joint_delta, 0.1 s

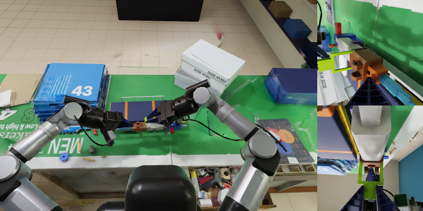R joints 77 -156 -101 -78 -152 60 21, 443 0 191, 1 77 -64, -100 -5 -8, 19. L joints -85 79 -71 -90 150 54 -117, 440 79 150, 7 -83 -56, -15 54 -83, 0. Camera -5 -1 922, 59 -6 -81, -4 -100 4

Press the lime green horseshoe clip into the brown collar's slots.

R500500500500500500500481 L491489496494490494491500
